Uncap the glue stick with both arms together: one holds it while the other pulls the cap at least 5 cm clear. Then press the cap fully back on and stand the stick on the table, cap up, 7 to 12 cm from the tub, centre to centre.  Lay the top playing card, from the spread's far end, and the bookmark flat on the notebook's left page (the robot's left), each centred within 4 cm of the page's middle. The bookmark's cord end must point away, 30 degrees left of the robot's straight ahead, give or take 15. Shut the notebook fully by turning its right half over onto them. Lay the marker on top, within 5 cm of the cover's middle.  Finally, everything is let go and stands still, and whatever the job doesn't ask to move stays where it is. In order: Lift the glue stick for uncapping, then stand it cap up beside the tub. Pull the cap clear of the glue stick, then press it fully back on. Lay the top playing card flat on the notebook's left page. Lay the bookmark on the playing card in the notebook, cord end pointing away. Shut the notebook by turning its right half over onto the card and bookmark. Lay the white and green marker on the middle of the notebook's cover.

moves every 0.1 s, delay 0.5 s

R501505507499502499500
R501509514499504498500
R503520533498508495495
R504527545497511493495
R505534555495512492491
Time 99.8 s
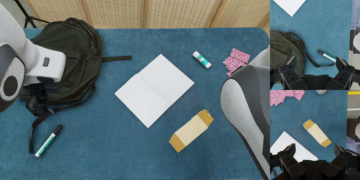C567 R572637296501600500493500400085e563550180 L444638300501600496497496400085e438550184

R506535557495513492495
R507533558496514492492
R505532557496514492500
R505533557496514492492
R505533557495514491500
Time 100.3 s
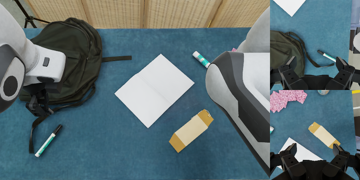C567 R573646309508600496479497402079e563545198 L444638300501600496497496400085e438550184

R506533557495514491492
R505532557495514492500
R505532557496514492492
R506533557496514492500
R504531554496513492493
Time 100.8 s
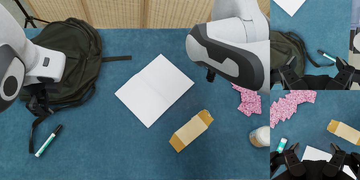C567 R575664338519597485454495411067e566548241 L444638300501600496497496400085e438550184

R504529551495512493500
R503519537496508494500
R502512526497506496500
R500503511499503499500
R500499503
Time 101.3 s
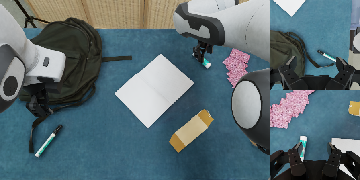C567 R577681364526593474434497425056e568568273 L444638300501600496497496400085e438550184

hold
hold
hold
hold
hold
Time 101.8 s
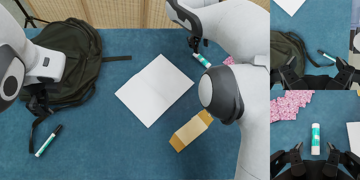C567 R578691380530589465424500435053e564594290 L444638300501600496497496400085e438550184

hold
R502506498500500500495
R504513495500500500495
R507523490500500500491
R508529488500500500494
R508525489501500500495
R506518492
R504509496
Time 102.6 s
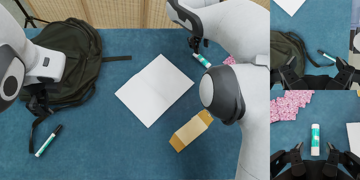C567 R578692379529589465424499435049e565594289 L444638300501600496497496400085e438550184

R503505497
R501502499500500499460
R501500499500500499460
R500499500500500499462
R501499501500500499472
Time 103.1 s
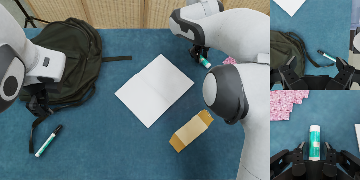C567 R582704375529589466424499435041e566593289 L444638300501600496497496400085e438550184

R501499500500500500476
R501499500500500500476
R500500500500500500476
hold
R499493500 L507502504500500498500
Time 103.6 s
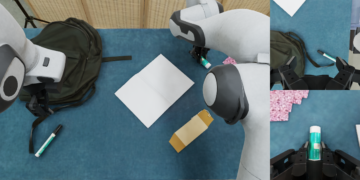C567 R582705374529589466424500435024e566593289 L444638300501600496497496400085e438550184

R500487500 L514504507500500496500
R492476493501495504490 L532510516500499491493
R483471487503491507490 L544514523500499487493
R467473474507485514490 L554517528500499484489
R459477466509480519490 L555517530500499483494
R453483458511477522490 L556516530500498483490
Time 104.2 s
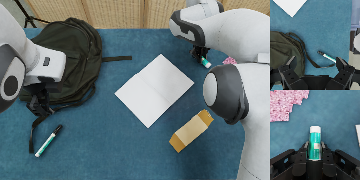C567 R582703374529589466424500435024e566591288 L446638300503600496497496400085e438550186

R453483458511476523490 L556516530500498483494
R450482460511476523490 L557517529501499483490
R450481460510476523490 L557517530501499483494
R453482462510477522490 L557517530501498483490
R456483465509479521490 L557516531500498483494
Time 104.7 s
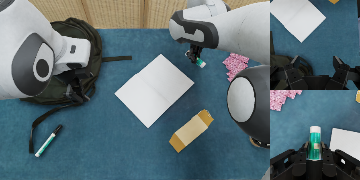C567 R568690364516597480445492417024e568570274 L470645313528596497498498400071e436545203

R469488476507486515490 L553515529501499484491
R479491485505491510490 L549514527501499485495
R492497494502496504490 L534509520501499489494
R499499498 L522506513500499493500
R502500501 L508501506500499496500
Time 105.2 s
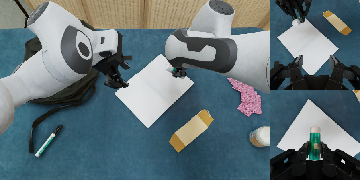C567 R544681346484599496486494401024e569552252 L496653326553585499500499400059e441543225

L503500502
hold
hold
hold
L504504500
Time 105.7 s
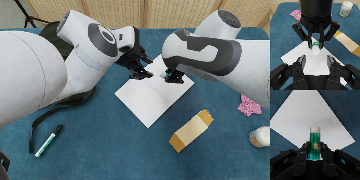C567 R535677338469595499502500400024e567548244 L517660338570572501502500400047e450547243

L509508500
L517517501
L521521503
L520520502500500501495
L516515502500500501495
L510508502
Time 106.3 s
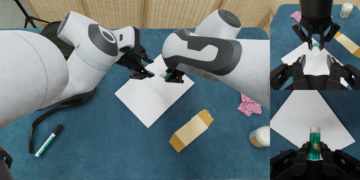C567 R535677338469595499502500400024e567549245 L519660338571570502503500400047e451547245

L506506501
L502503501501500500460
L501500501501500500460
L501500501500500500461
L501500500500500500471
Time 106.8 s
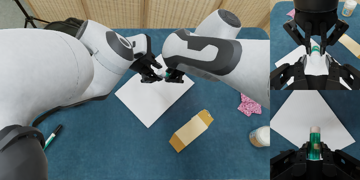C567 R535677338469595499502500400024e567549245 L527669338571571501502499400042e456550251

L501500500500500500476
L501500500500500500476
L501500500500500500476
hold
L498498500
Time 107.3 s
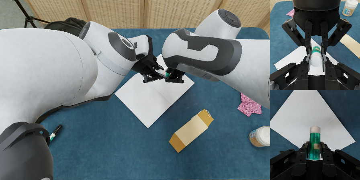C567 R535677338469595499502499400024e567549245 L528670338571571501502500400024e457551252

L496496500
L492491500
L488487499
R502502499 L482480499
R505504499 L477475499
R503504498 L474473499
R498499500 L475478498
R499497500 L481484498
L485487498
L493496498
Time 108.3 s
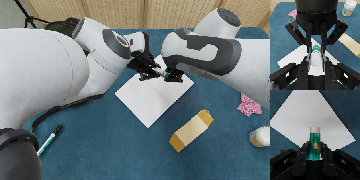C567 R535677338469595499502499400024e567548244 L523665339571571502502500400024e454549249

L497499499
L498500499
L498500499
L498500499
L498500499
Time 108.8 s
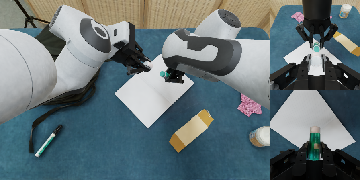C567 R535677338469595499502500400024e567549245 L514655338571571502502500400024e448546241

hold
hold
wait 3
L506507500
L512513500
L522523501
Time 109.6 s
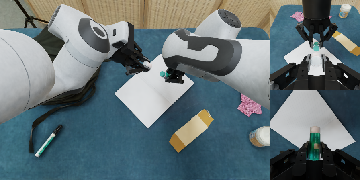C567 R535677338469595499502500400024e567548244 L514655338571571501502500400024e448546242

L528527503
L525523503
L518517503
L510510503
L509509501
L509509501
L507507501
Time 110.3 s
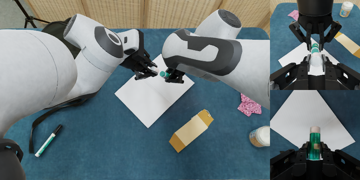C567 R535677338469595499502500400024e567548244 L522664337570571501502499400024e453548247

L506506501
L506507501
R498500501 L508509501
R497499501 L508510500
R496498500 L509510500
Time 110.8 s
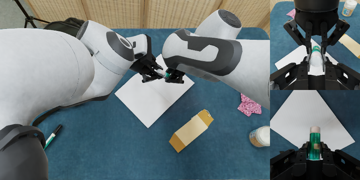C567 R536677338469595499502499400024e567548244 L527669338571571501502500400024e456551251

R495497500 L509511500
R495497500 L508509500
R493497501 L506508500
R492496500 L501503500
R492496500 L496499500
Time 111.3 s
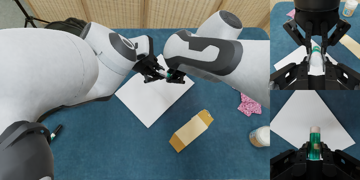C567 R537678338469595499502500400024e567549245 L529670338571570501502500400024e457551252

R493496500 L493496500
R495497499 L493494499
L497496499
R501502500
R502502500
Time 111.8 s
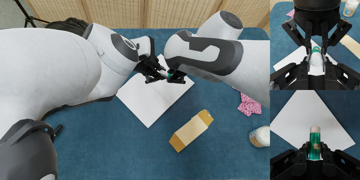C567 R537678338469595499502500400024e567549245 L530671338571570501502500400024e458552253

R502502500
R502502500
R502502500
R502502500
R502502500
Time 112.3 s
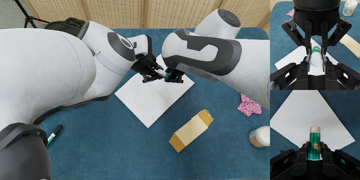C567 R535677338469595499502500400024e567548244 L527670338571571501502500400024e456551252

R502502500 L501500500500500500527
R502502500 L502501500500500500527
R502502500 L501500500500500500527
L498501501500499500519
R500500501 L490495500500499500509
R501500501 L484489500
R508503497499496501490 L469486498496497503495
R515506493497493502490 L459489497492494505500
R527507485493485505490 L449499494486490507486
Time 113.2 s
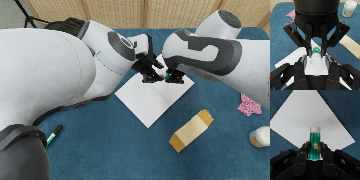C567 R535678338469595499502499400024e567549245 L528669338571570501502500400046e456550251

R534505481491479508490 L444505493483486509490
R540502477488474509490 L440512492480485511481
R542501475488471509490 L440511492479484511489
R540501473487471509490 L440512492479483511479
R540501474487471510490 L439513493480483511488
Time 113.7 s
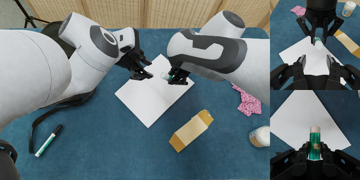C567 R540679336467594494511497401024e569549246 L514663338568573501510492401045e450547245

R542501473487471510490 L446511493481485510480
R542501475487471509490 L450510495482487509490
R542500474487471509490 L466508499488491507488
R542500474487470509490 L478507500492494504500
R543501474488471509490 L493504500497497502500
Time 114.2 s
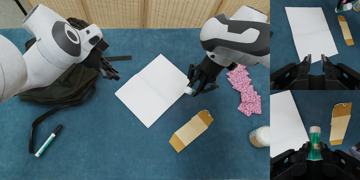C567 R560681322466583457558483421024e579555254 L483667333556582490542461418018e444546242

R543501474488471509490 L497503501
R542500474487471509490 L500503502
R542501474487471509490 L500503502
R536507478490475508490 L500503502
R531511481492479506490 L500503501
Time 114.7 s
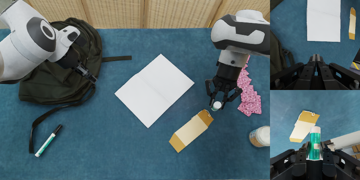C567 R583682308486565425593483468024e588564264 L464670330550584480561450439001e441547245

R518519489495488504490
R509525494497494502490
R503526499
R502521500
R500513501
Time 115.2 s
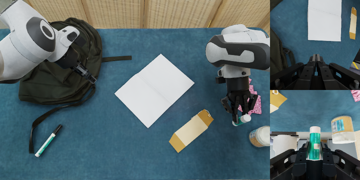C567 R602683296516548414599496516024e590568268 L463670330549585480561450439001e441547245

R500509501
R500505500
R500504501
R500504501
R500504501
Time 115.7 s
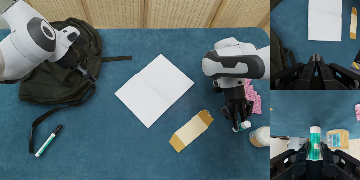C567 R607695293525545414596501528024e592574272 L463671330549585480561450439001e441547246

R500504501
R500504500
R500504500
R500504500
R500504500
R500504500
R500502500501500500527
R500500500501500500527
R500500500501500500527
R500498499500500500518
R499496503500500500510
R498493508
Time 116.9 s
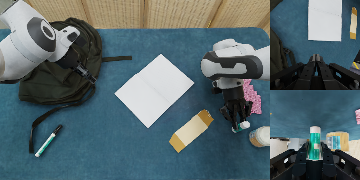C567 R607696293525544414596501528024e593575273 L463671330549585480561450439001e441547246

R494482519
R491474527
R490465534
R492461536500500501500
R500470541505496506500
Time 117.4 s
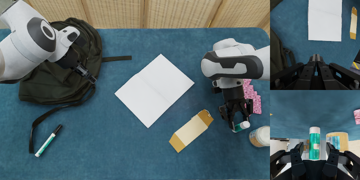C567 R607696294525545415596500528051e592575273 L463671330549585480561450439001e441547246

R507480545509493510500
R517498550515489513507
R522509553518486516507
R525516556520485517508
R525515554519485517500
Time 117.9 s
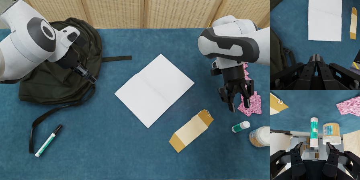C567 R604681310526547416595501530051e588575274 L463671330549585480561450439001e441547246

R524515558519485517507
R523515557519485517500
R523515557519485517507
R522514557520485518500
R520513553518486517507
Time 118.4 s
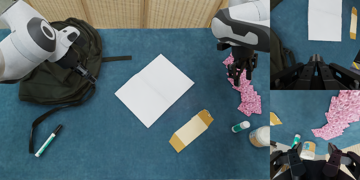C567 R611681335526573437586513550059e591574273 L463671330549585480561450439001e441547246

R519512550517487516500
R512509536511491511500
R507505524507495508500
R500501509502497503500
R499498503
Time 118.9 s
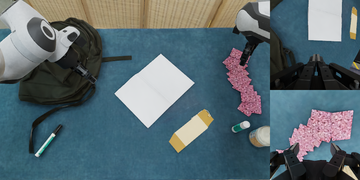C567 R625689368509597477560513579070e602582273 L463671330549585480561450439001e441547246

hold
hold
hold
R507507496501501500500
R514513493
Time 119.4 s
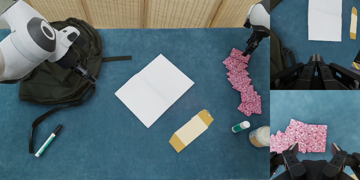C567 R629693382496600493548508587073e609592275 L463671330549585480561450439001e441547246

R520525491501502500500
R518531492501502499500
R509528498
R502520501
R499509502
R501505502
R501503501500500500490
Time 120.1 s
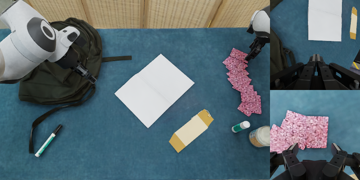C567 R635699379496600493550508586073e611594274 L463671330549585480561450439001e441547246

R501502501500500500490
R500501501500500500474
R499502500500500500481
R499502499500500501483
R498504498500500501492
